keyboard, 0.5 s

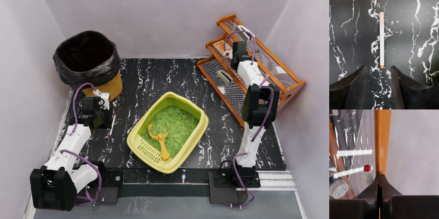R 451 786 683, 63 61 48, 53 -79 31, 0. L -285 857 430, 4 82 57, 100 1 -8, 37. Camera 956, -1 86 50, 100 1 0

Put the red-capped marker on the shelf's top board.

R> a17 f1 s11 k1 j1 L> x1
